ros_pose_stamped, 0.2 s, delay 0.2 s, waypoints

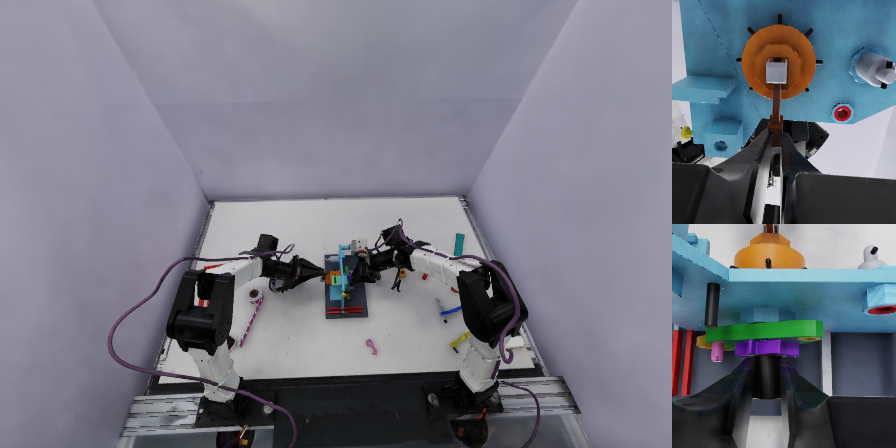R 343 -34 86, -3 87 -49, 100 1 -5, 20. L 343 81 119, 0 -88 -48, 100 1 -2, 9. Camera -55 41 878, 62 -2 -79, -4 -100 0
right_pose: {position: {x: 0.3427, y: -0.0343, z: 0.0857}, orientation: {x: -0.618, y: -0.604, z: -0.340, w: 0.372}}
right_gripper: {position: 0.0199}
left_pose: {position: {x: 0.3428, y: 0.0810, z: 0.1194}, orientation: {x: 0.602, y: 0.615, z: -0.366, w: 0.354}}
left_gripper: {position: 0.0088}

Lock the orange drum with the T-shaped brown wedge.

right_pose: {position: {x: 0.3428, y: -0.0348, z: 0.0861}, orientation: {x: -0.618, y: -0.605, z: -0.339, w: 0.372}}
right_gripper: {position: 0.0078}
left_pose: {position: {x: 0.3419, y: 0.0842, z: 0.1106}, orientation: {x: 0.599, y: 0.623, z: -0.359, w: 0.350}}
left_gripper: {position: 0.0000}
